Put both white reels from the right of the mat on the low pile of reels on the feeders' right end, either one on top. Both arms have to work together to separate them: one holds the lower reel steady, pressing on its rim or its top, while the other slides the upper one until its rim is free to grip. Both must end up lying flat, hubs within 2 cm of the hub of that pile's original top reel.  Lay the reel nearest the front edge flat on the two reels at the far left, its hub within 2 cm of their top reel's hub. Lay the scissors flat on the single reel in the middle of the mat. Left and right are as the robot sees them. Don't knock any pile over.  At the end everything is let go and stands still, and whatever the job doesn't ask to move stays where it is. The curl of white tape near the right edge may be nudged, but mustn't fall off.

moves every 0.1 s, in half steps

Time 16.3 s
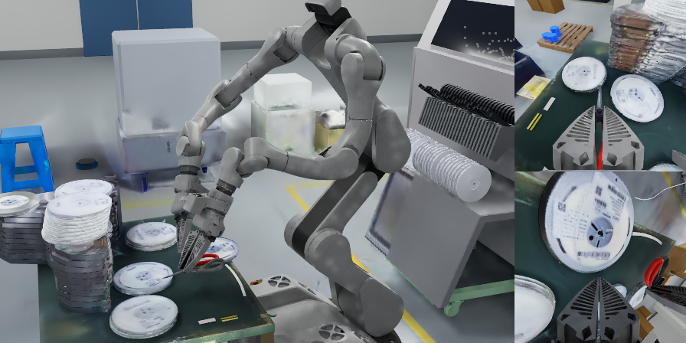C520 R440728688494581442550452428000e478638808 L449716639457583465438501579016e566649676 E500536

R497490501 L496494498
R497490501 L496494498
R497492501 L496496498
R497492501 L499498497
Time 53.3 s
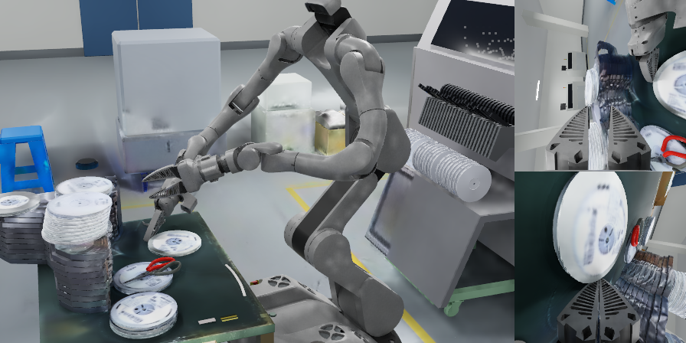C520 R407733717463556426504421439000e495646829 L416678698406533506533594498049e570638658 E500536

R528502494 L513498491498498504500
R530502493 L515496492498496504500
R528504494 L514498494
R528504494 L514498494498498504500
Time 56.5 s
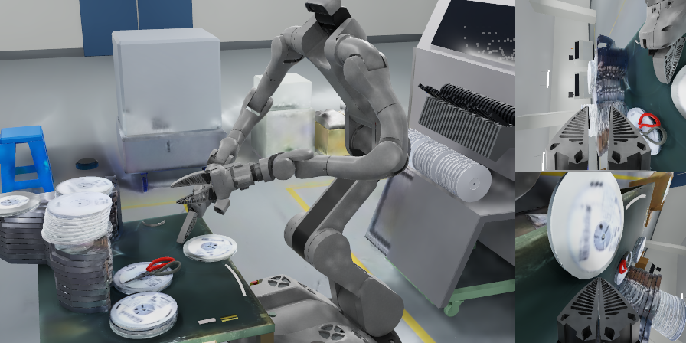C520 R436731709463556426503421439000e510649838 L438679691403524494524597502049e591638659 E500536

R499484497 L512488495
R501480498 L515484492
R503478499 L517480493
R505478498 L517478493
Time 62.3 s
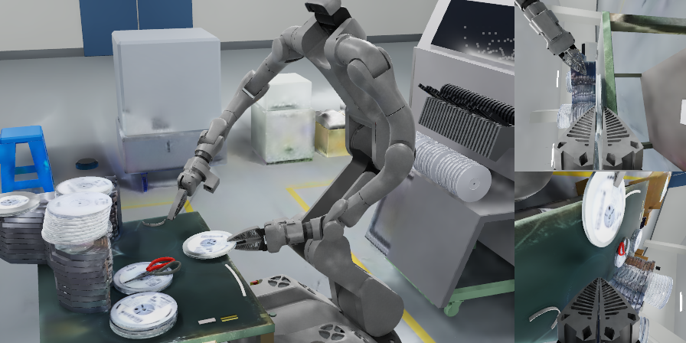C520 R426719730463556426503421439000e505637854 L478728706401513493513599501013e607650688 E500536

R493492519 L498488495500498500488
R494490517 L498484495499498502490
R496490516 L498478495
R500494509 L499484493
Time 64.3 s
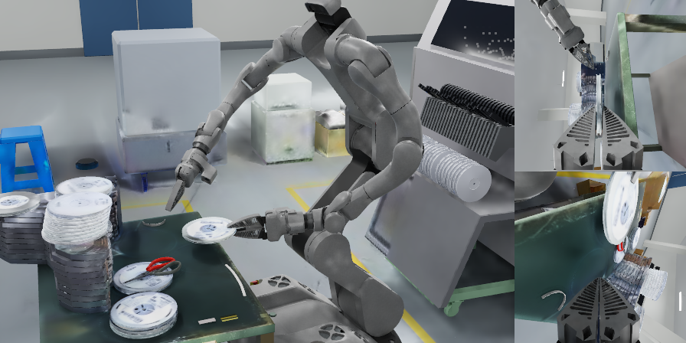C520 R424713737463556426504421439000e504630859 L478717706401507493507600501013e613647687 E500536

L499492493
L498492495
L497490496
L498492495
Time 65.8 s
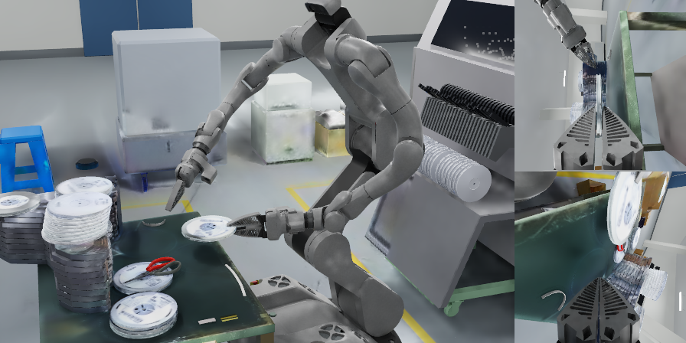C520 R424713737463556426504421439000e504630859 L478715705400506492506600501013e612647686 E500536

L421464483504504506490e466510483
L353424476509510509490e435514470
L302372475511516514490e410514457
L284324486508522520490e391510450
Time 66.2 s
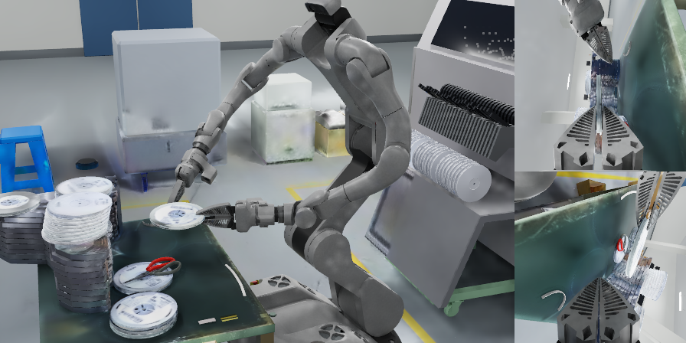C520 R424713737463556426504421439000e504630859 L448698700400500501500600505013e600649680 E500536

L296294501503528521490e387502448
L330288513498528521490e394492452
L379316522496524518490e414488462
L429376521496516512490e445490475
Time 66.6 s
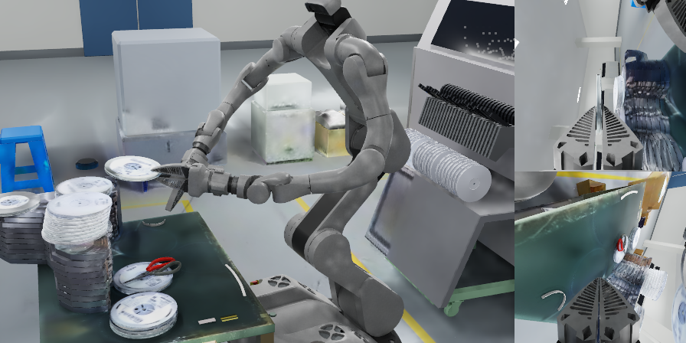C520 R424713737463556426504421439000e504630859 L419663701402489517489599503013e582648672 E500536

L472442511500508504490e477494488
L494484508
L499496506
L500498504
L500498504
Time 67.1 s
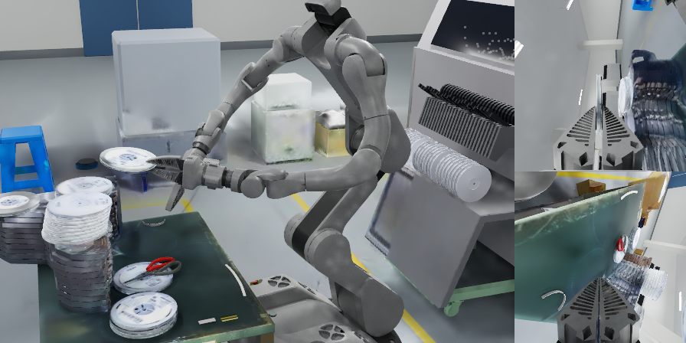C520 R424713737463556426504421439000e504630859 L416659702403488519488599503013e579648671 E500536

L500498504
L498498504
hold
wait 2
L487504498501498498490e490504506
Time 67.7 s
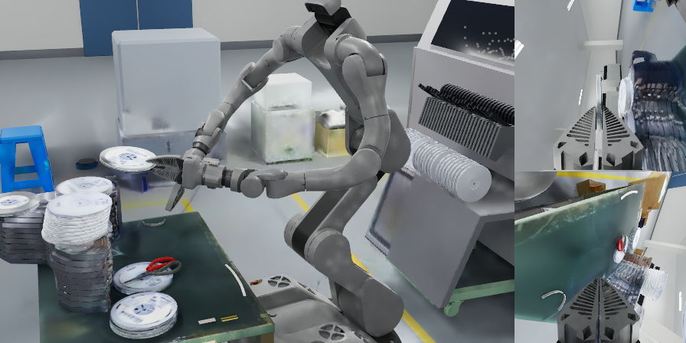C520 R424713737463556426504421439000e504630859 L416658702403488520488599504013e578648671 E500536

L455516491498494495490e466510519
L415532487495488488490e433514536
L385534489493484483490e405512551
L370526504496484480490e387504560
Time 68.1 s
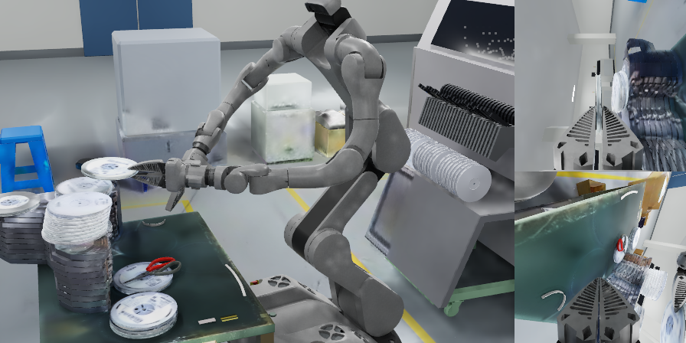C520 R424713737463556426504421439000e504630859 L399665702401499512499600500013e565650678 E500536

L373514526499486479490e384492563
L387504542498490481490e391482562
L412494550498496486490e411478552
L445492538498498490490e444482532
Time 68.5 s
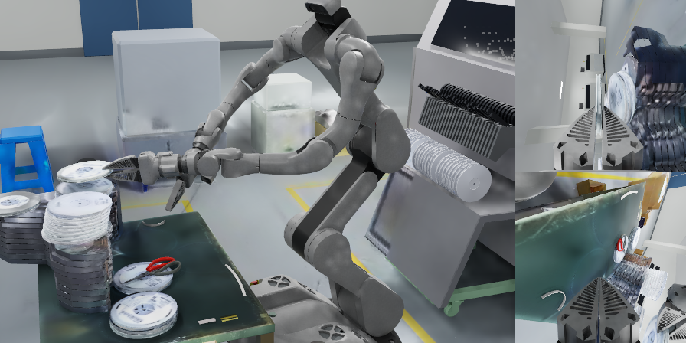C520 R424713737463556426504421439000e504630859 L379667710401511507511599500013e547647689 E500536

L476494513e476492513
L494502499
L500506496
L501506494
L501506494
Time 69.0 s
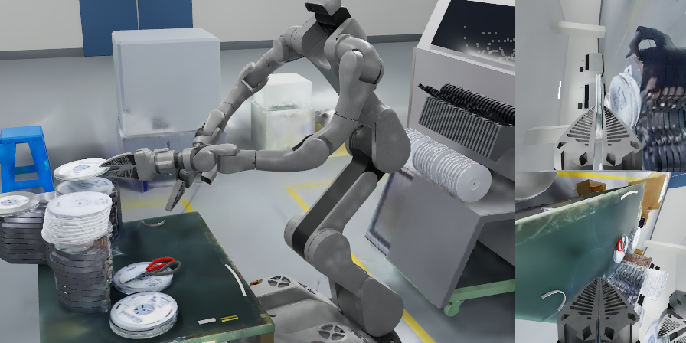C520 R424713737463556426504421439000e504630859 L377666711401512507512599500013e544646690 E500536

L501506494
L500504496
L499504497
L501504498
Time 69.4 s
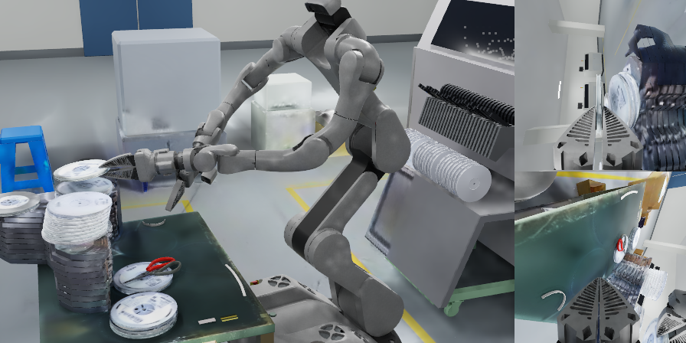C520 R424713737463556426504421439000e504630859 L377666711401513507513599499013e544646690 E500536

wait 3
L500508500501500498490
L500518500500500496490
L500524500
L497522501500500496490
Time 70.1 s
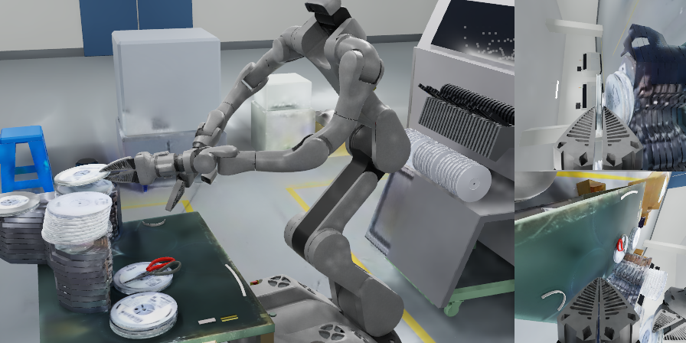C520 R424713737463556426504421439000e504630859 L377670710401515506515599499013e544646690 E500536

L499520502500500496490
L499518502500500496490
L499514502500500487528
L498506504499500479528
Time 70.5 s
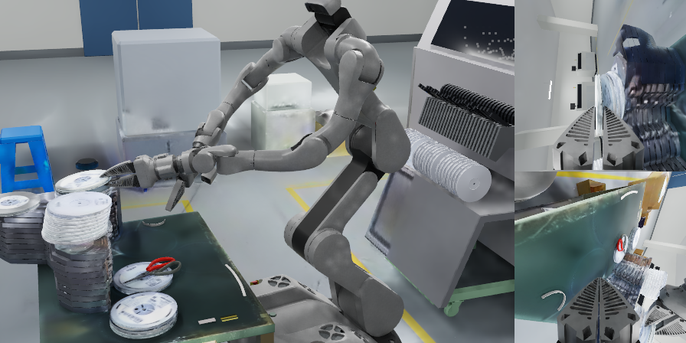C520 R424713737463556426504421439000e504630859 L377674710403523506523597498026e542645690 E500536

L496490503497500479522
L495490502498500477505
L495492502500500478500
L495490502500500478500
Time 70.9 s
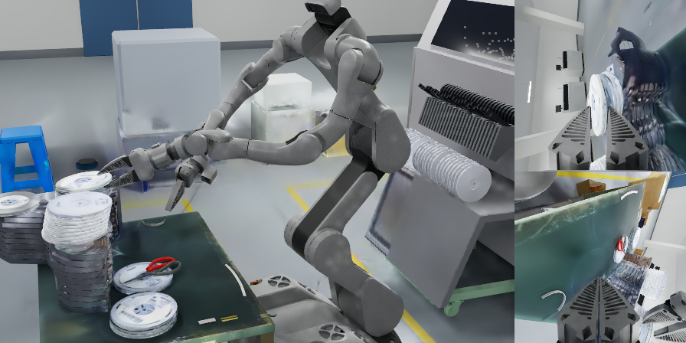C520 R424713737463556426504421439000e504630859 L377674711409540505540592496038e538643690 E500536

L504488500501500489500
L513488502e507502486
L520498501e516508486
L522504496
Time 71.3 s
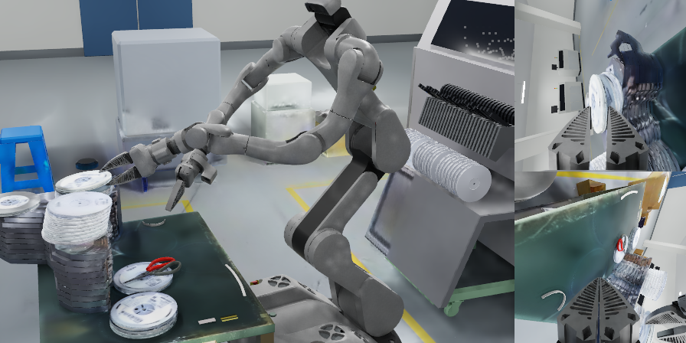C520 R424713737463556426504421439000e504630859 L379672710409542505542591496038e538643688 E500536

L521502497
L522502500
L520494501
L517486502
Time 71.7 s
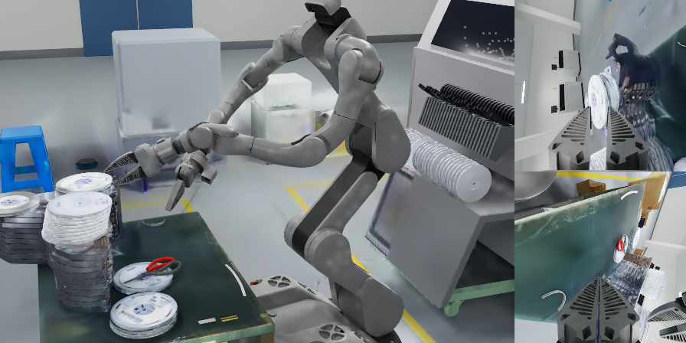C520 R424713737463556426504421439000e504630859 L383672710409542505542591496038e542645688 E500536

L513480500
L514482498
L514482498
L516482499
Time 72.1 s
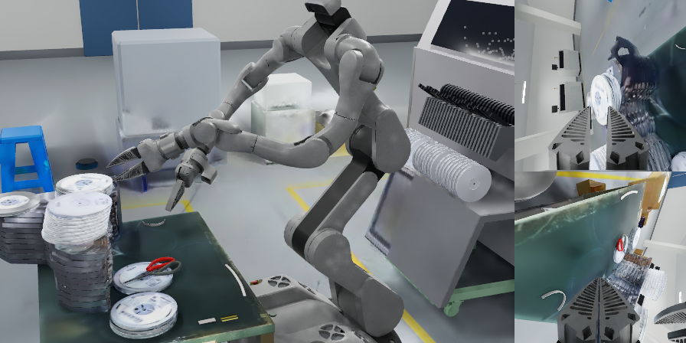C520 R424713737463556426504421439000e504630859 L386668710409542505542591496038e544646688 E500536

L515480501
L515482501
L514482498
L514482498
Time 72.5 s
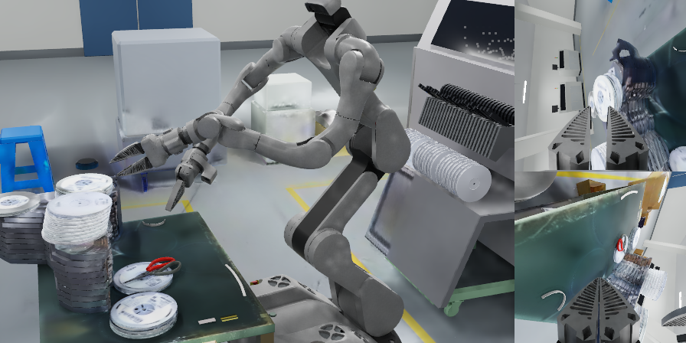C520 R424713737463556426504421439000e504630859 L389664710409542505542591496038e546647688 E500536

L509488500
L504496502
hold
hold
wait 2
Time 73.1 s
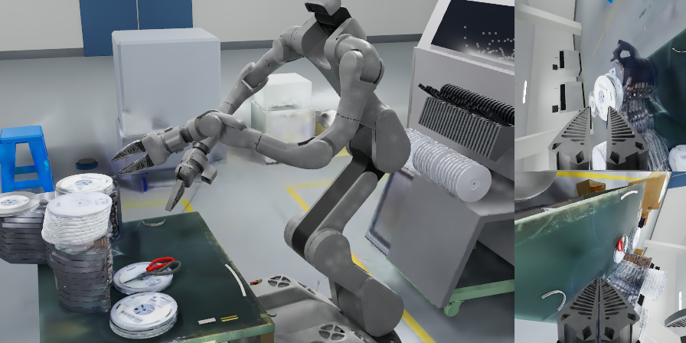C520 R424713737463556426504421439000e504630859 L389663710409542505542591497038e546647688 E500536

hold
hold
hold
hold
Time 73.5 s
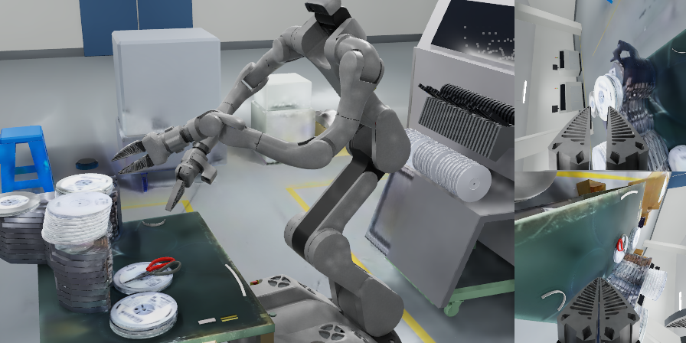C520 R424713737463556426504421439000e504630859 L389663710409542505542591497038e546647688 E500536

hold
hold
hold
hold
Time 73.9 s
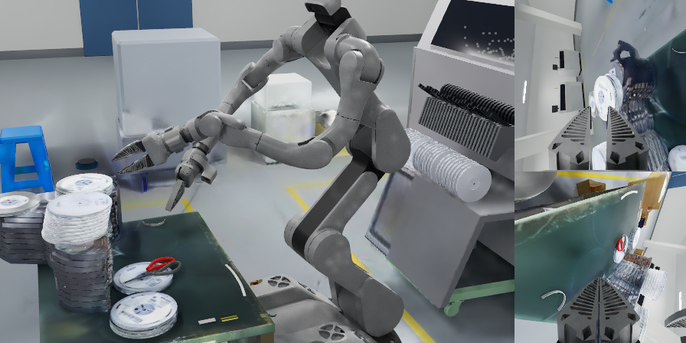C520 R424713737463556426504421439000e504630859 L389663710409542506542591497038e546647688 E500536

done
